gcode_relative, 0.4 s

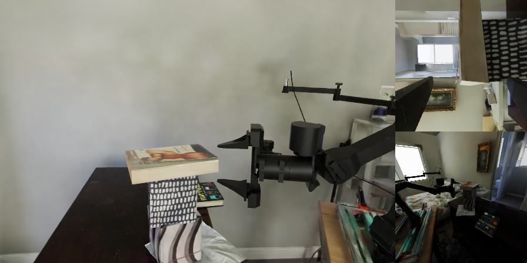R 425 155 284, 98 17 -7, -7 0 -100, 83. Camera 294 674 506, 34 -90 -26, -93 -37 5

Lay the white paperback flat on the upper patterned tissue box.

G91 G1 X-54.2 Y-8.7 Z38.1 A0.0 B0.0 C0.0 S84.2
